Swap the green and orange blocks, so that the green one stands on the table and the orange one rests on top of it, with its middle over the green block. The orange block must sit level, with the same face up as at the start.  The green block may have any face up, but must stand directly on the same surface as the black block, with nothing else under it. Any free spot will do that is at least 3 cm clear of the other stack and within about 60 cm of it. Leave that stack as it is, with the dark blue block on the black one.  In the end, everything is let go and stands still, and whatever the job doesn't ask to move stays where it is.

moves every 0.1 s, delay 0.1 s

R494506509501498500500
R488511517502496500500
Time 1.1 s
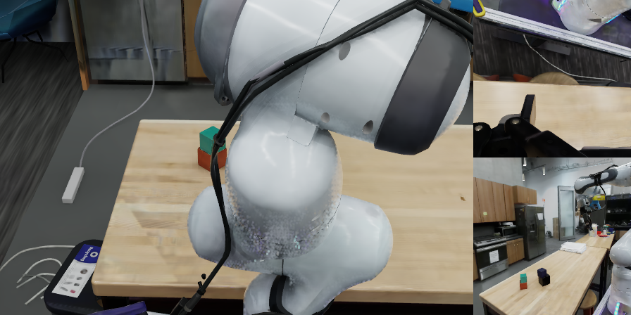C536 R558612439477591465403475498088e520551357

R480518528503494499500
R474522534504492499500
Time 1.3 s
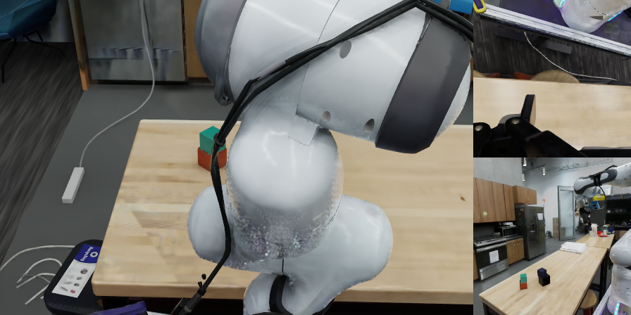C536 R557613441478591466403475496088e520551358

R471524536504492500500
R471524537505493500500
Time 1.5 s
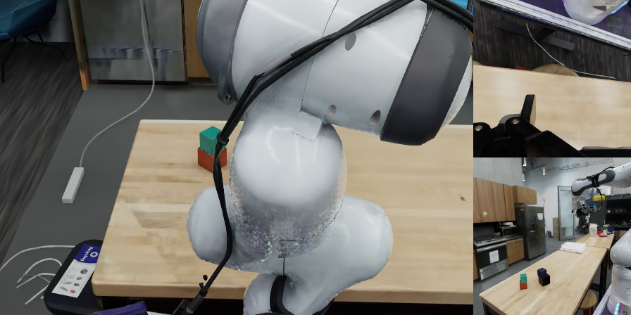C536 R553616446481592467403477491088e521551359

R471524537505493500500
R471523537505493500500
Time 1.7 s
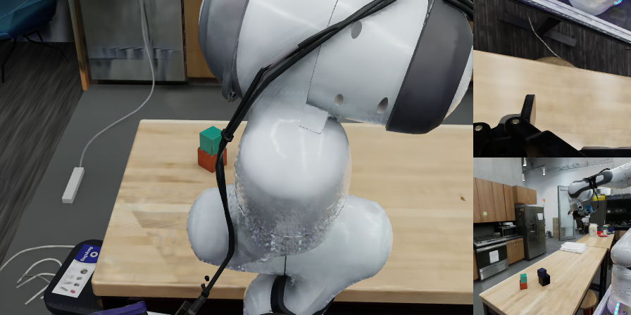C536 R550620451482593468404477487088e521550361

R476518528503495500500
R476518528503495500500
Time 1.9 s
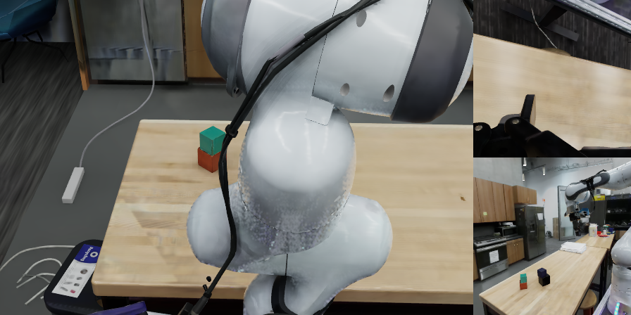C536 R546623456484594470404478482088e522550363

R475519530504495500500
R473521534505495500500
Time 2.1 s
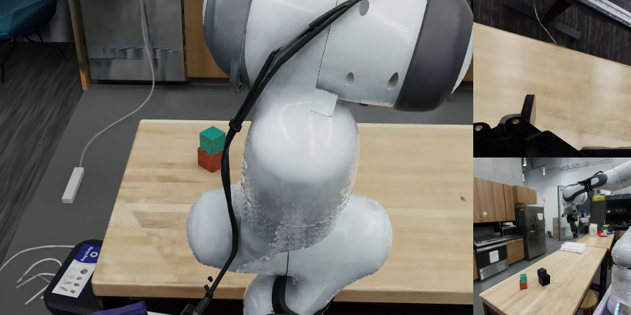C536 R543626460486594471405479479088e522549365

R477517527504496501500
R476518528503495501500
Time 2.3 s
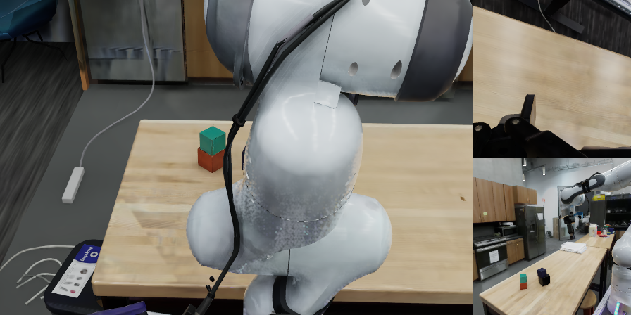C536 R540629465487595473405480475088e523548367

R475519530504495501500
R472522534504494500500
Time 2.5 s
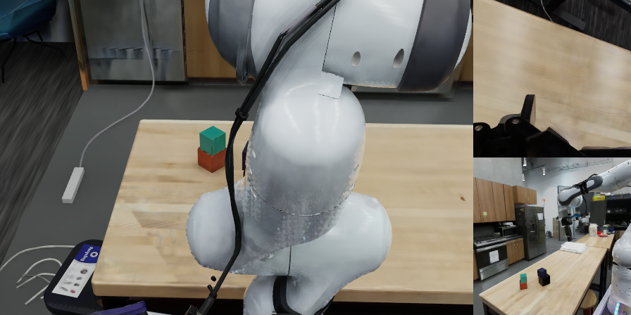C536 R537632468488596474406481472088e523548369

R476518527503495500500
R476519528503494500500
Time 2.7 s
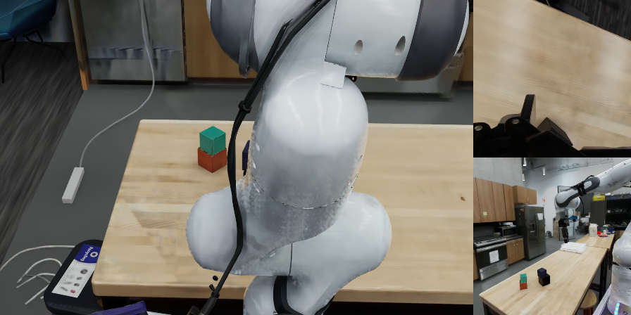C536 R534635473489596476407482469088e523547372

R475520530503494501500
R473521534504493501500
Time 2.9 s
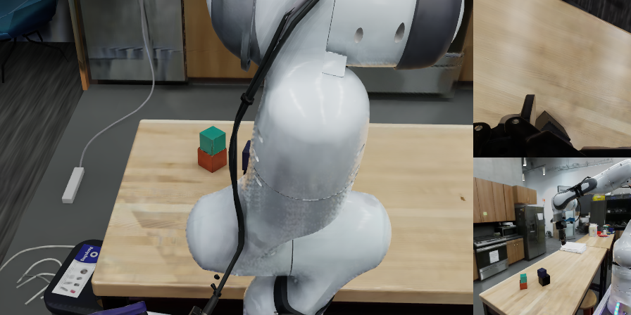C536 R531637477491597477408483466088e523547375

R477517528503494501500
R477518529503494501500
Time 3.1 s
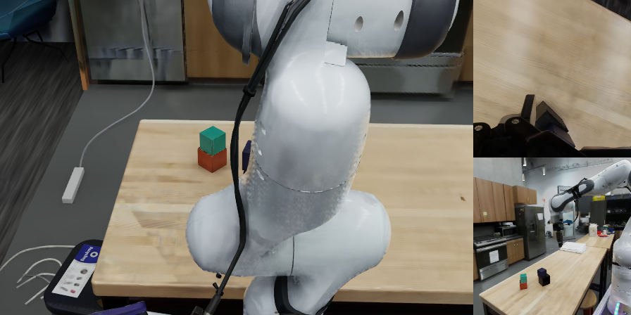C536 R527641481492597479409484463088e523546379

R476518532504493501500
R473519537504492501500
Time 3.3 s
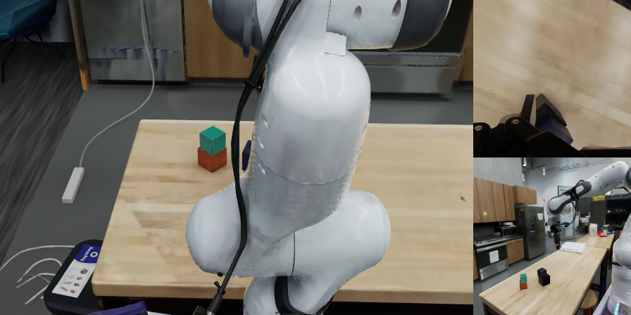C536 R524644485493598480410485460088e523546382

R477515530503493501500
R477516532503493501500
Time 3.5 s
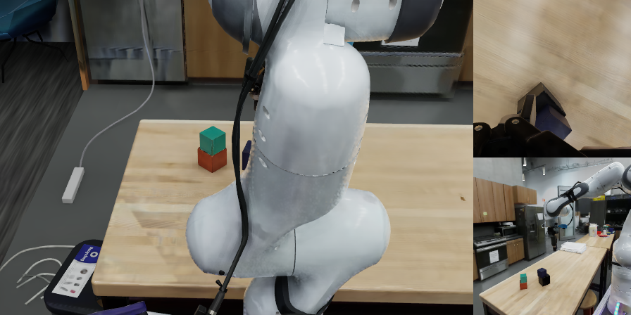C536 R521647489494598482411487456088e522546385

R476517534503493501500
R473519538504492501500
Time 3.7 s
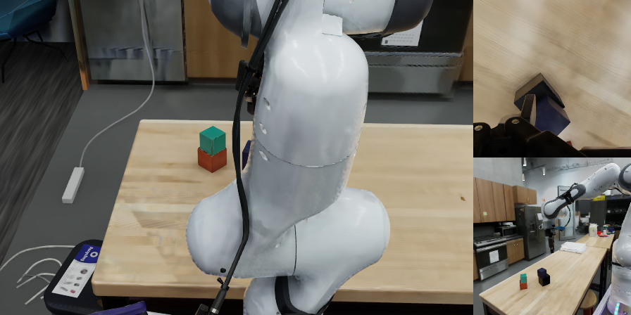C536 R518649493495599484412488454088e521546389

R477516531502493501500
R476517533502493501500
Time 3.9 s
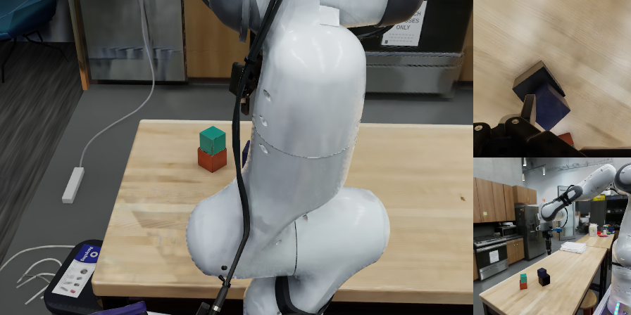C536 R515652498496599486414490450088e521546393

R476518535503493501500
R473520539504492501500
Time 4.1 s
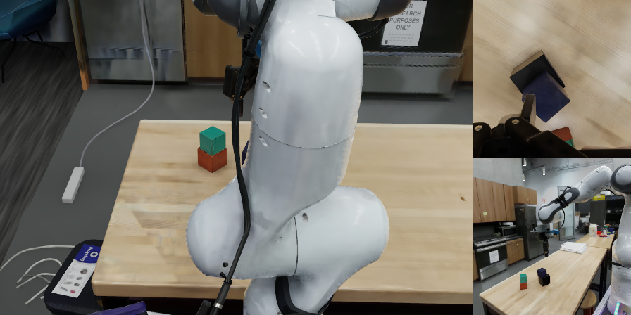C536 R512655502497599487415491448088e520546397

R477517532502493502500
R476518532502493501500
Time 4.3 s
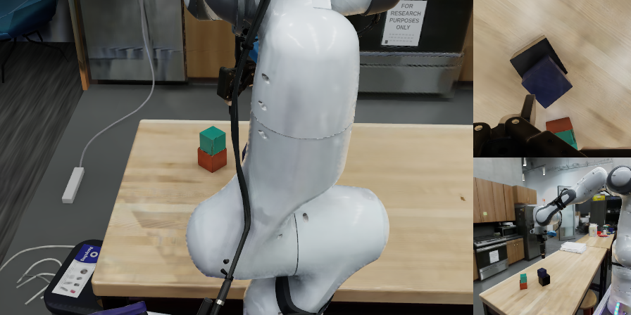C536 R509658506498599489417492445088e519547402

R475519535503492501500
R473520539504492501500
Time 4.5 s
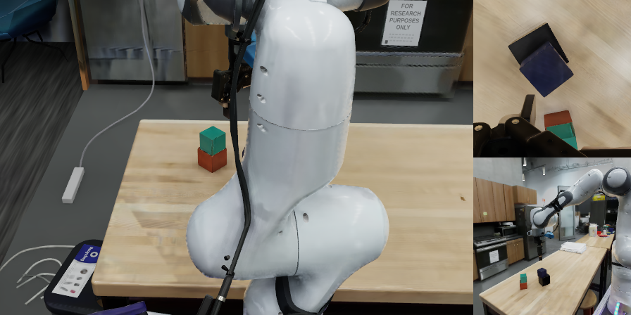C536 R506660510498600491419493442088e518548406

R477517532503493501500
R477518533502493501500
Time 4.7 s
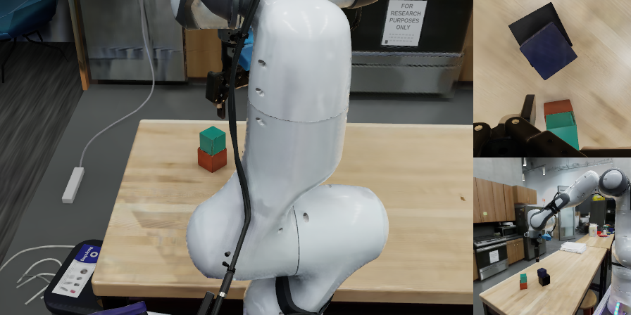C536 R502663515499600493421495439088e516549410

R478518533502493500500
R478518533503493500500
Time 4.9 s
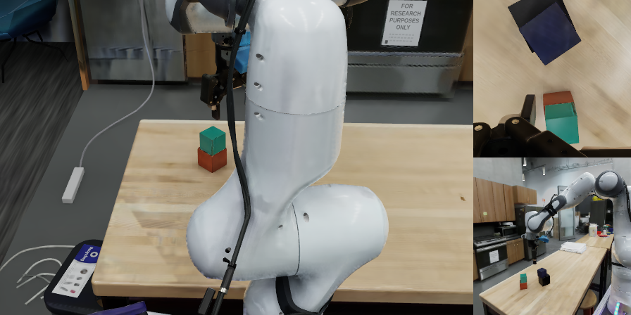C536 R499666519499600494423495437088e515550414

R479517531503493500500
R485513524502494500500
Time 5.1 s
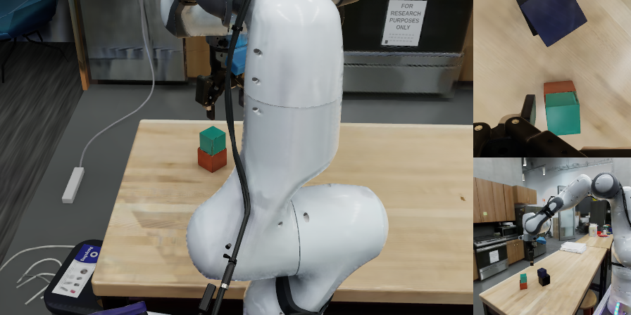C536 R496668523499600496424496435088e514552418

R488510521501495499500
R491508518501495499500
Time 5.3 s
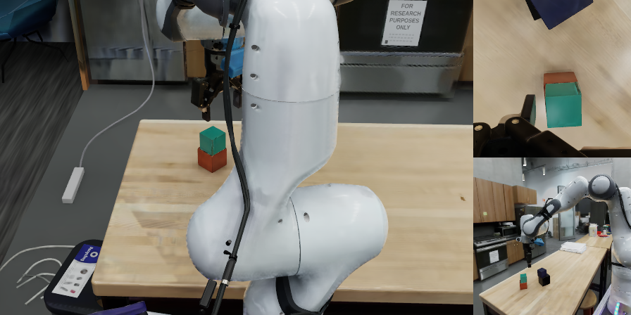C536 R494671526499600497426497433088e513553421

R492506517501495499500
R493506515501496499500
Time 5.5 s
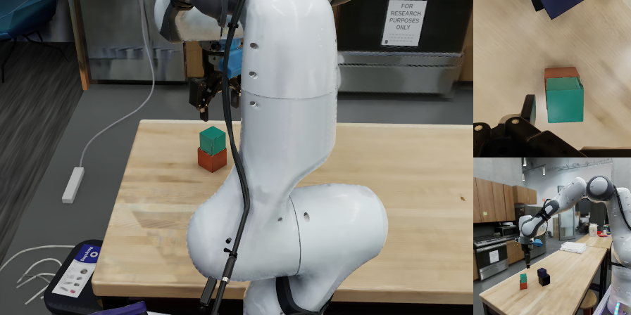C536 R492672527499600497427497432088e513554423

R493506514501496499500
R494506513502496499500
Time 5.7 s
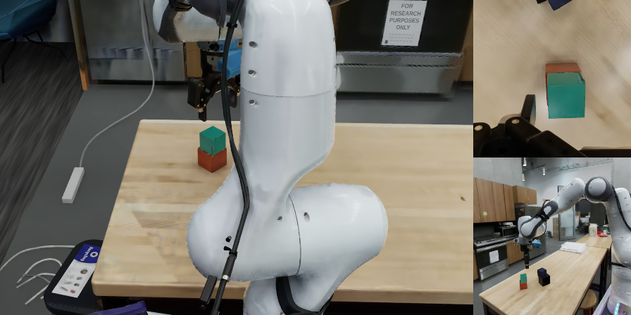C536 R491673529499600498427497431088e512555424

R494505513502496499500
R494505512501496499500
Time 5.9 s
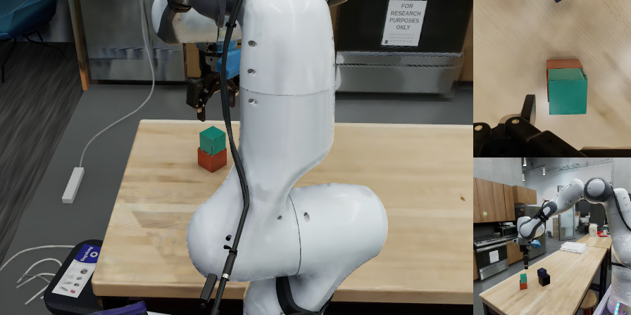C536 R490673530499600498428498431088e512556425

R496504510501497499500
R497502508500497499500
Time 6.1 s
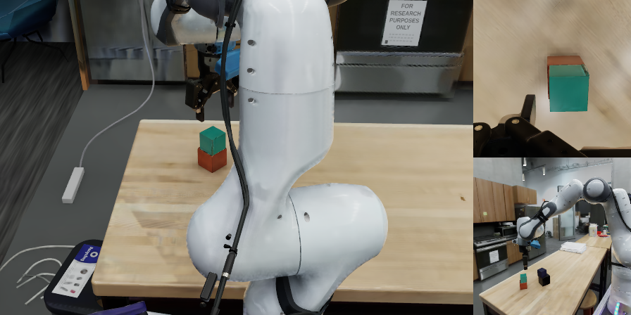C536 R490674531499600499429498430088e511556426

R498502506500497498500
R499501505
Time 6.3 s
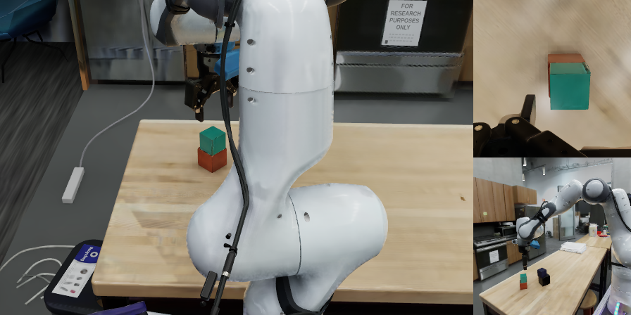C536 R489674532499600499429498430088e511556427

R499500504
R499500504
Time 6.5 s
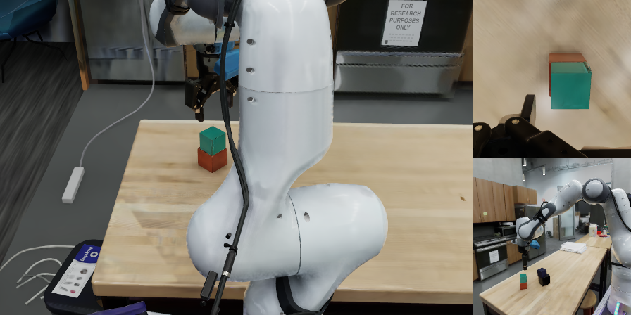C536 R489674532499600499429499429088e511557427

R499500503
hold
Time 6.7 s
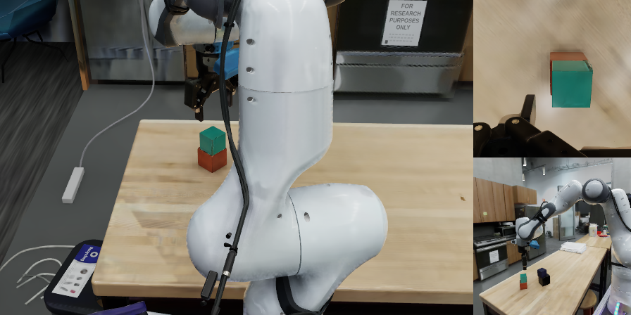C536 R489674533500600500430499429088e511557427

hold
hold
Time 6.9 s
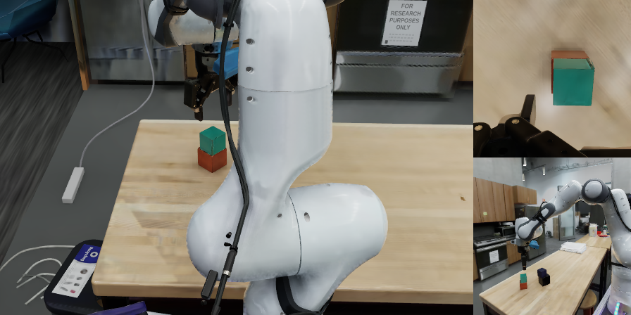C536 R489675533500600500430500428088e511557428

R501500498
R501499498
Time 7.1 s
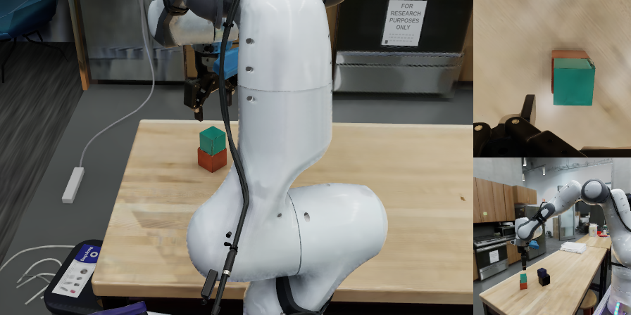C536 R489675533500600500431500428088e511557428

R501499499
hold
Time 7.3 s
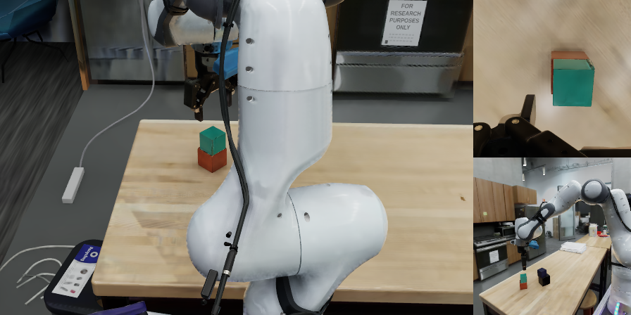C536 R489675533500600499431500428088e511557428

hold
hold
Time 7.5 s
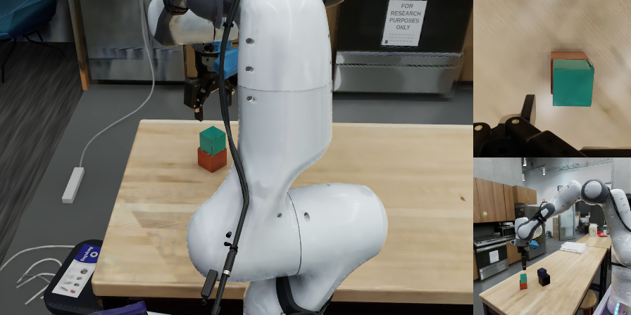C536 R489675533500600499431499428088e511557428

hold
R499511503
R497521507
R497533510
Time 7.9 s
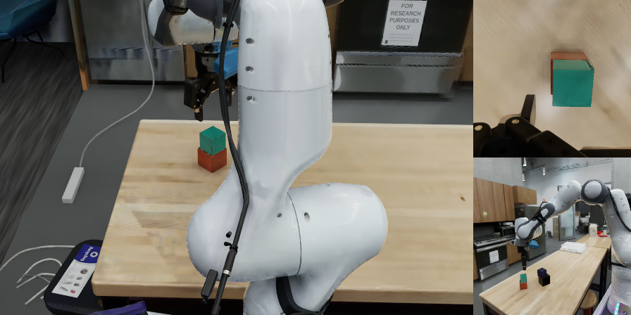C536 R489675533500600499431499428088e511558428

R496539513
R495539513502501501500
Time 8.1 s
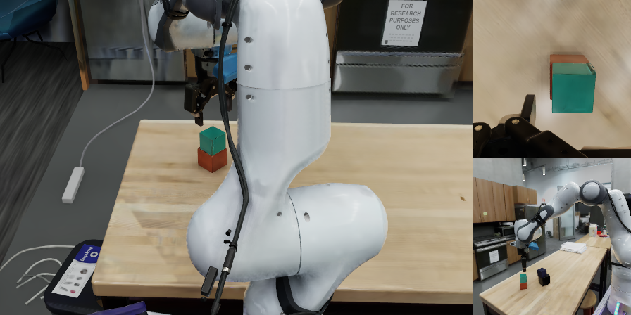C536 R489679533501600497431499428088e510559431

R495534513
R496525511
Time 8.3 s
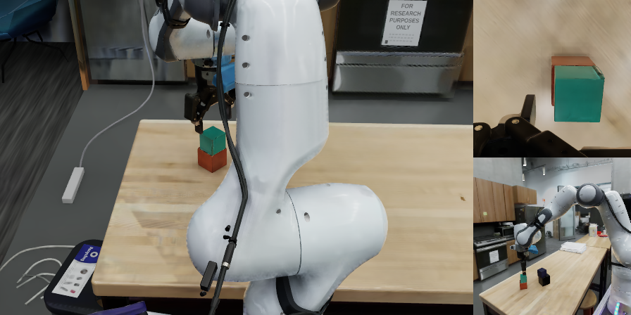C536 R489685534501600497431499428088e509561434

R496518509
R496514508503501501500
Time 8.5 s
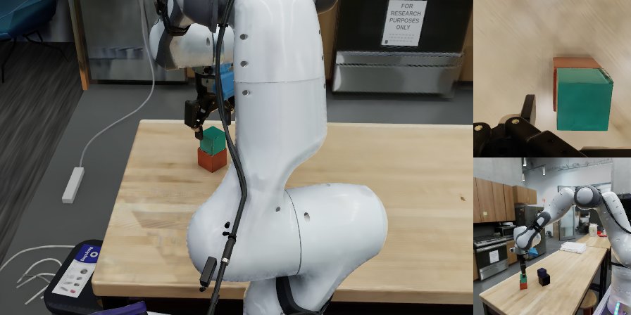C536 R488689535501600497431498428088e509563436

R497512507503501501500
R497511506
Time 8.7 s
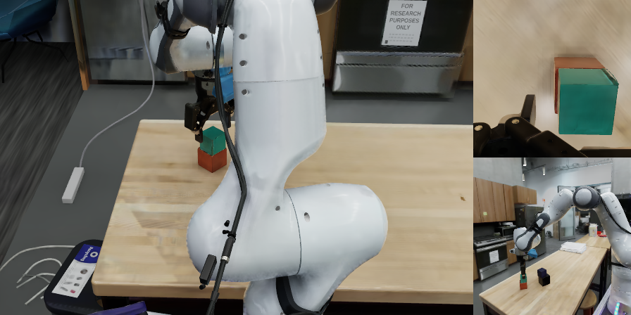C536 R488691535501600497431499428088e509564437

R497512505
R497512505
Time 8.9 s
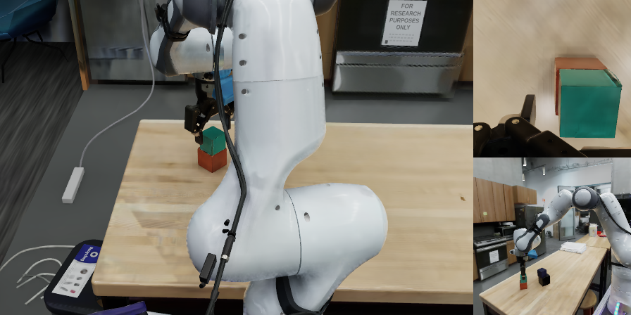C536 R488692536501600498431499428088e508564438

R497512505
R497509504
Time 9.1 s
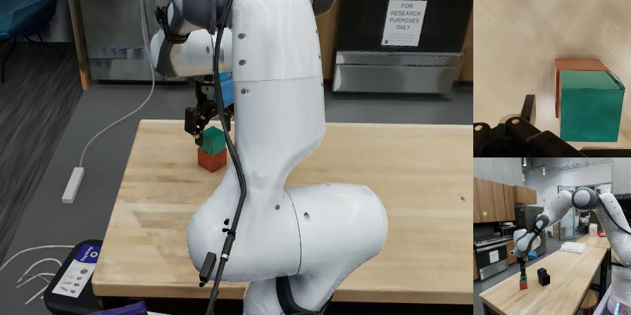C536 R488694536501600498431499428088e508565439

R497506504
R497503504
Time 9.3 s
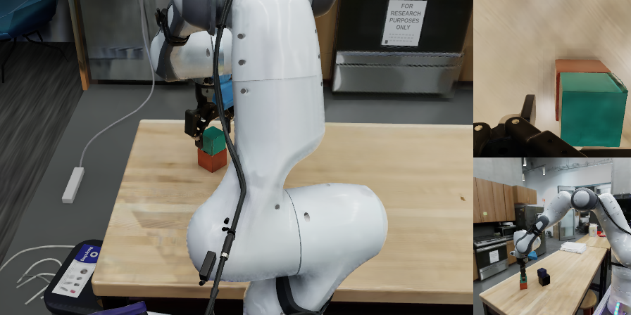C536 R488695536501600498431499428088e508566439

R497502505
R497501505
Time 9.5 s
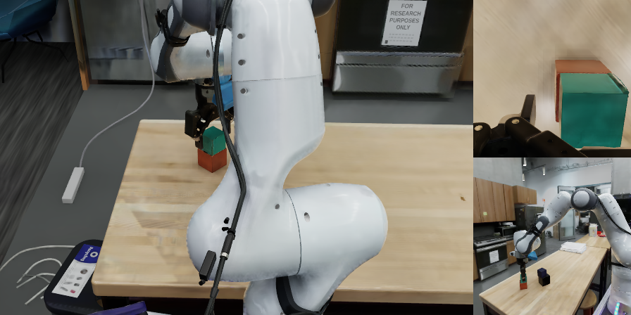C536 R488695536501600498431499428088e508566439

R498502503
R498502501
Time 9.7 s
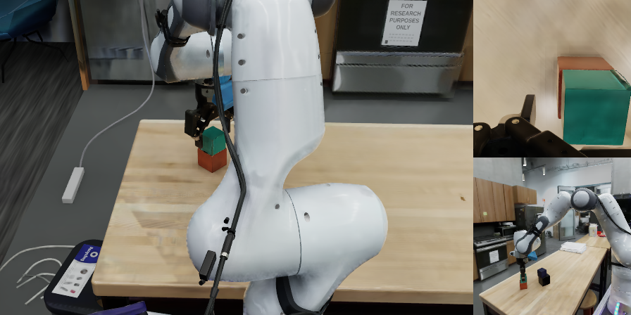C536 R488695537501600499431500428088e508566439

R498502500
R499501499
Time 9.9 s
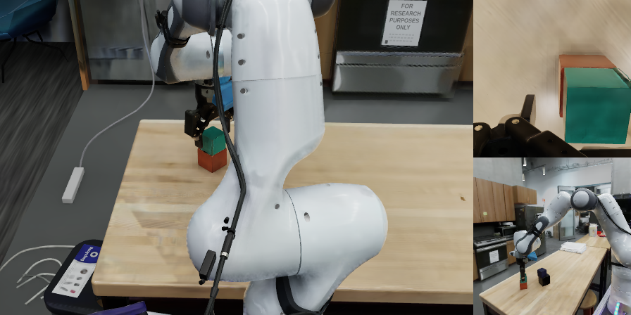C536 R488696537500600500431500428088e508566440

R499500498
R499499498
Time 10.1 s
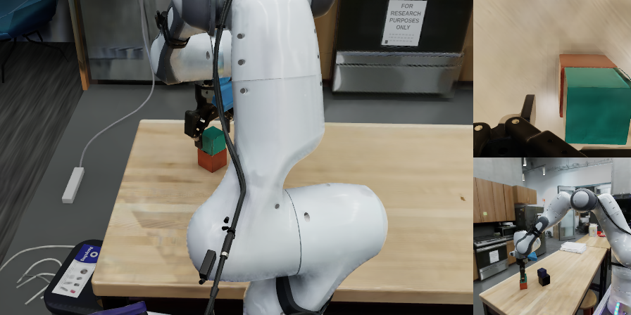C536 R488696537500600500431500428088e508566440

R499499498
R499499498
R499499498
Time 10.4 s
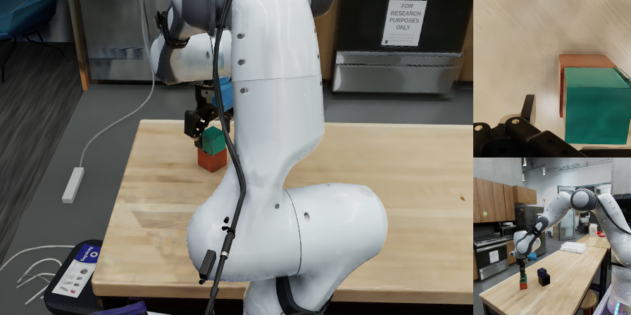C536 R488696537500600500430500428088e508566440

R499499498
hold
